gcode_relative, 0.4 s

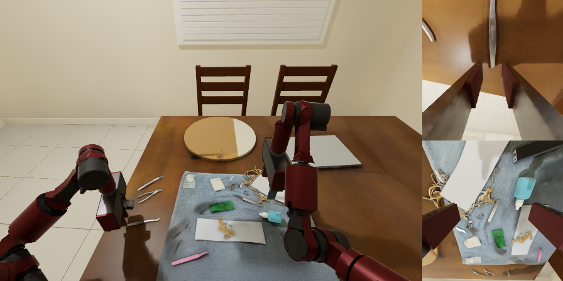R 546 -197 112, 1 1 -100, -100 3 -1, 92. L 465 299 41, 0 1 -100, -98 -20 0, 24. Base. Camera 91 0 662, 79 0 -61, -1 -100 -1

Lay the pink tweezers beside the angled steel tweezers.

T1 G91 G1 X0.0 Y0.0 Z0.0 A0.0 B0.0 C0.0 S91.7
T2 G91 G1 X0.5 Y-0.1 Z13.5 A-0.1 B-0.1 C0.0 S23.8
